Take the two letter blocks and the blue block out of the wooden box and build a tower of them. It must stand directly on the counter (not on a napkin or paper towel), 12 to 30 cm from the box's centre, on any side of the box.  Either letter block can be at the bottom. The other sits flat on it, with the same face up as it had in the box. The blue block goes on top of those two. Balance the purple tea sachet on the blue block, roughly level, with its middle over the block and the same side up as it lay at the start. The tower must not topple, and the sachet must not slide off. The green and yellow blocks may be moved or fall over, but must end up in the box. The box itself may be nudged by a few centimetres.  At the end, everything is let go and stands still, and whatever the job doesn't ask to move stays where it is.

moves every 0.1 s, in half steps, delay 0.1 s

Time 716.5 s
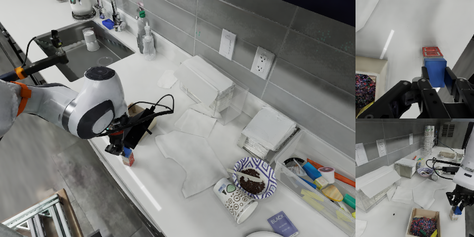C550 R451676360499600500458500409027e403546272

R510502493499492498490
R510498493499494498490
R510496493499494498490
R510496493499494498490
R508496494499494498490
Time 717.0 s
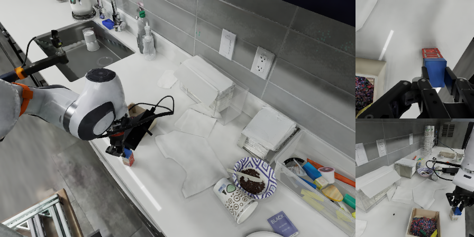C550 R452677359499600500459500409027e403546273

R505496496
R501496497
R500496500
R498496501
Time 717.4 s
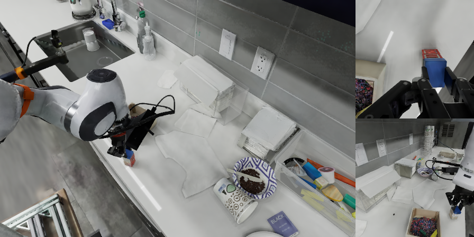C550 R453677359500600500461500408027e403546273

R496496502
R496496502
R496496502
R496496502
R496498502
R496498500
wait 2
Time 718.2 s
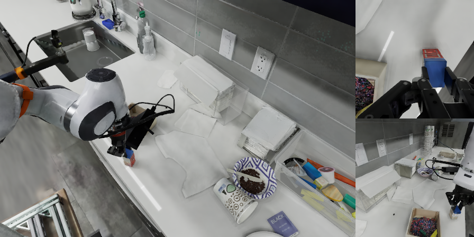C550 R453676359500600500461500408027e403546273

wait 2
R501502497500496500490
R506504498500490500490
R506510498500490500490
R504516498500492500490
R504516500
R503514501
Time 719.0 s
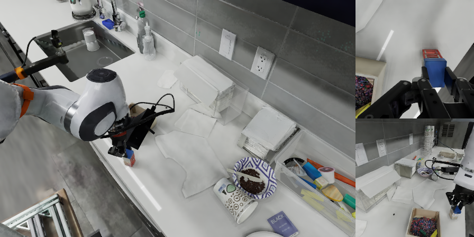C550 R453676359500600500464500407027e403546272

R503512503500498500515
R504512505500498500515
R504512505500498500515
R504512505500498500508
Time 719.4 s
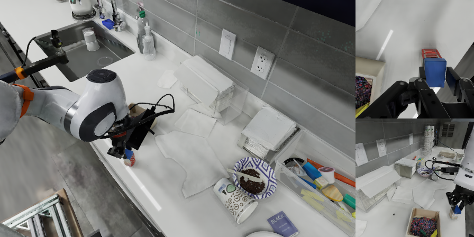C550 R453677358499600500465500406042e403546273

R504496505
R505480507
R505440507501500497540
R504404505502500499540
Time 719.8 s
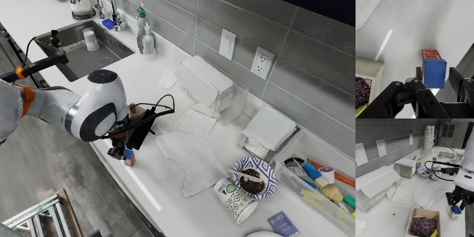C550 R453677359499600500465499406044e403546272

R500388500500500500540
R498384496500500500533
R495416493499500498524
R493448490497500499514
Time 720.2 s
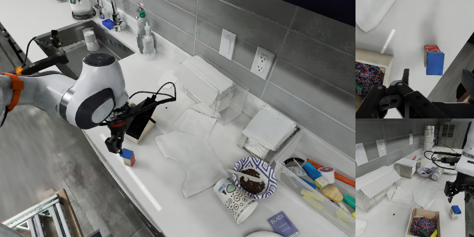C550 R454664360500600501465501406078e401546267

R492474490497500499505
R492488492
R494490492
R494492492
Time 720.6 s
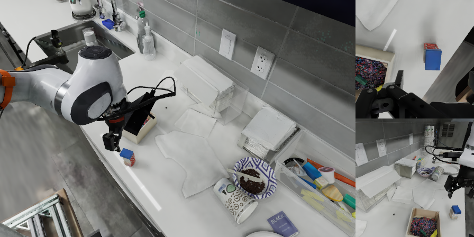C550 R454660360500600502466502406088e399547263

R495490493
R497490497
R499492498
R502494499
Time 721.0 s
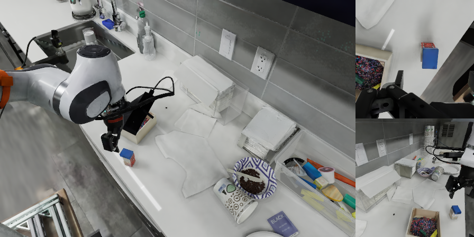C550 R453659359500600500466500406088e399547263

hold
hold
hold
hold
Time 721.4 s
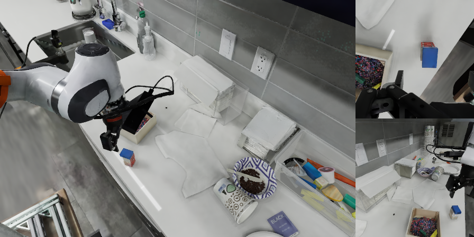C550 R453659359500600500465500406088e399547262

hold
hold
hold
hold
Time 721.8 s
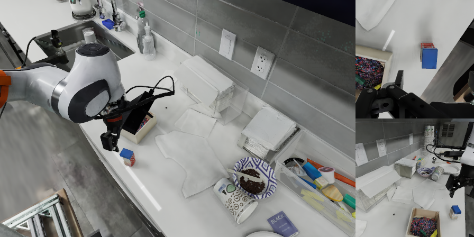C550 R453659359500600500465500406088e399547262

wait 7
R506500504500502500500e503498507
R525496507500512500500e506498519
R555488512499528498500e510496535
R589480517497546499500e519494555
R623476520497562499500e532494576
R654474520497576499500e546498593
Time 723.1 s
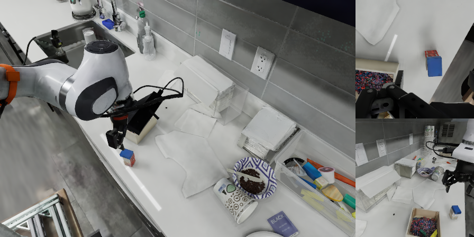C550 R461657359501600500452501412088e400547266

R680478515497590499500e562502606
R702482506497600499500e582510613
R722488495498608501500e602520613
R735496481499616503500e621530607
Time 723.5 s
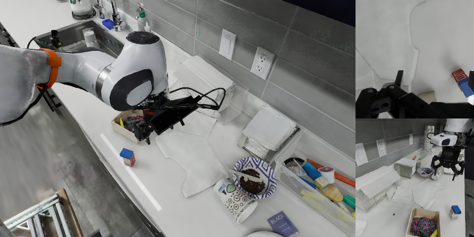C550 R488652358504600499418503443088e407547278

R746506461501620502500e638544596
R752516439502624504500e652556581
R750526418503624503500e660568561
R739532403505622502500e662578538
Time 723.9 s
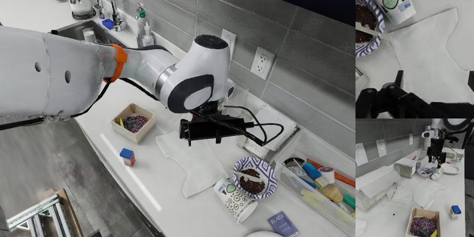C550 R524652348504600496400504500088e424551289

R723538391507618501500e659586517
R704542381508612503500e650592500
R682544376510606502500e639594485
R659544379510596502500e624592474
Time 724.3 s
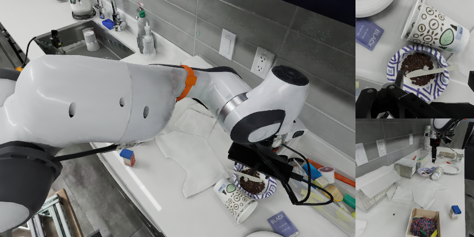C550 R559658324502600496422504563088e446563290

R635542387510584502500e606588468
R609536404509570501500e587578470
R583526430507556501500e567566474
R558516463507538501500e548548484
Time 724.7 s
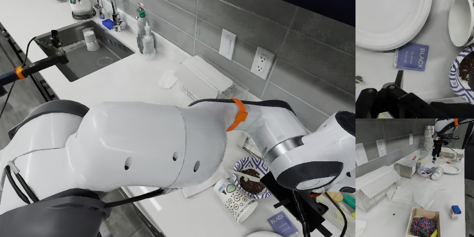C550 R576665303500600498452502588088e459572286

R534506494504522500500e530532494
R521498513504510500500
R511494521
R508494518
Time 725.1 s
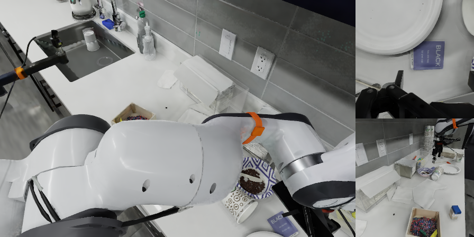C550 R579666300500600499460501592088e463576284

R505496513
R505498511
R504500509
R503500507
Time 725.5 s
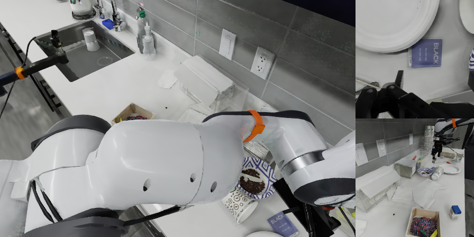C550 R580666302500600499460501592088e463577284

R502500506
hold
hold
hold
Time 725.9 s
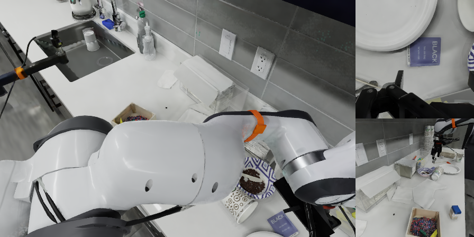C550 R580666302500600500461500592088e464578284

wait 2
R506526498500496500500
R514554496500490500500
R516582496500490500500
R518598497501490497500
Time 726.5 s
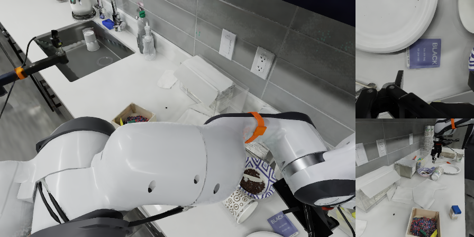C550 R580669302498600500460499592088e465579284

R522604495500492496500
R520578496501494493500
R516574496501494493500
R513574495501494493500
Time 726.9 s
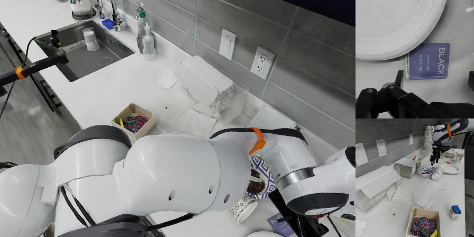C550 R581683302497600500459499591088e469585285

R510566493501494493500
R508560494500494494500
R507546495500494494500
R507534495500494494500
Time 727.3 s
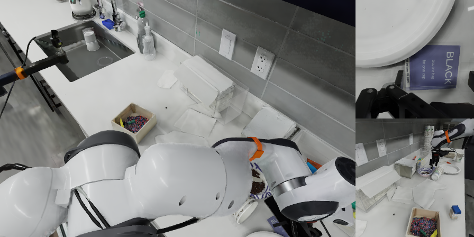C550 R582694302497600500459499591088e471589285

R507518495500494494500
R507510495500494494500
R507504495500494494500
R507502495500494494500
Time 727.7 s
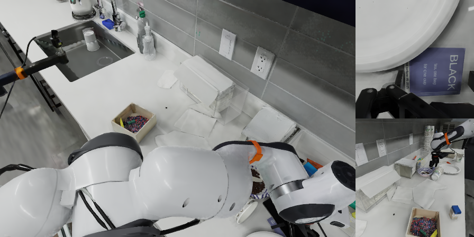C550 R582696302497600500459499591088e472590285

R507502495500494494484
R507502495500494494484
R502504495500494496488
R496508495
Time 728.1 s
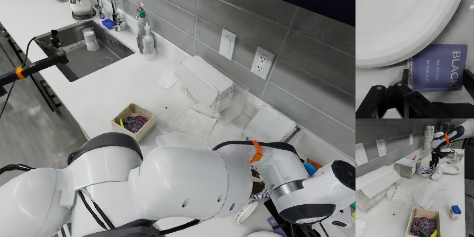C550 R583695302499600500458500591074e472590285

R492510497500498500460
R492510497500498500460
R501502508500500500460
R511496521
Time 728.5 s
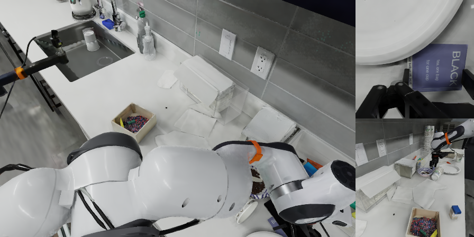C550 R584695302500600500457500590073e472590285

R515482526
R519468529
R517436521
R512410512
R504378505
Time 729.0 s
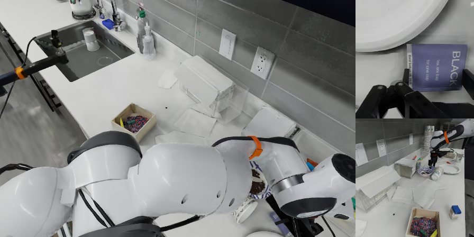C550 R586691306502600501455500589073e471589286

R499354503
R492338501498504505490
R489332500498504505490
R487354501498504505490
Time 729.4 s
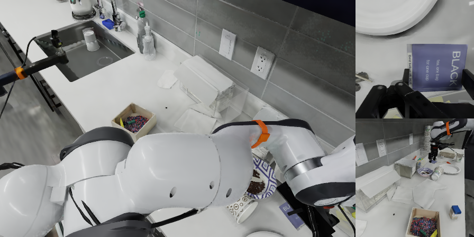C550 R587673306502600501455500589073e470586286

R489376500498504505490
R489422500498504505490
R491456499498504505490
R491480499498504505490
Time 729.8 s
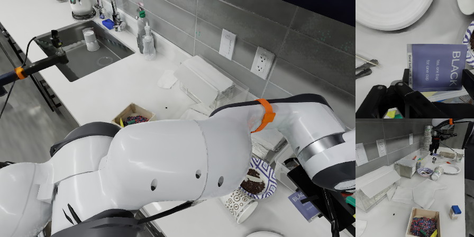C550 R587656306502600501455500589073e468583285

R491488499498504505490
R491488499498504505490
R492488501498504505490
R494488500
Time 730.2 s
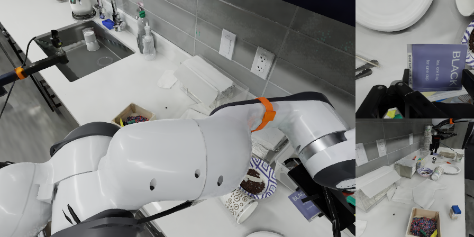C550 R586656306501600501455500589073e468583285

R499492503
hold
R503502501
R503504501
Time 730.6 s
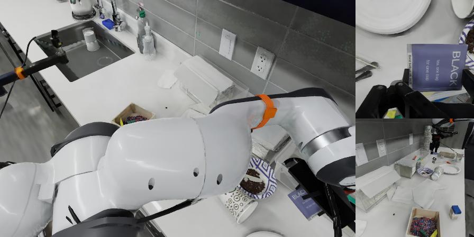C550 R586654306500600500457500590073e468583286

R502504499
hold
hold
R501498497
